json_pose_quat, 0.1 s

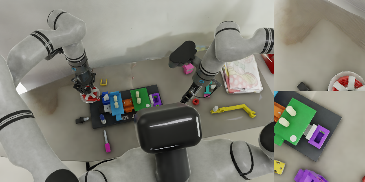R 268 -169 124, 4 8 -100, 56 -83 -5, 61. L 386 180 116, 1 1 -100, 66 -75 0, 27. Camera -61 85 870, 47 -9 -88, -20 -98 0
{"right": {"position": [0.268, -0.169, 0.124], "rotation": [0.034, -0.956, -0.291, -0.033], "gripper": 0.061}, "left": {"position": [0.386, 0.180, 0.116], "rotation": [0.005, -0.937, -0.350, -0.007], "gripper": 0.027}}

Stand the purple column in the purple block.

{"right": {"position": [0.266, -0.170, 0.122], "rotation": [0.043, -0.946, -0.318, -0.042], "gripper": 0.062}, "left": {"position": [0.386, 0.179, 0.129], "rotation": [0.004, -0.937, -0.348, -0.009], "gripper": 0.028}}
